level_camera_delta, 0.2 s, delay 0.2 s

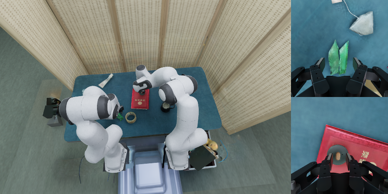R -48 1145 730, 1 100 1, 25 0 -97, 30. L -267 1179 489, 0 100 0, 69 1 72, 62. Camera 1214, -2 87 50, 100 2 0

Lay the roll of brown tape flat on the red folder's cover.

R549490458500467503499 L540442495501511499492
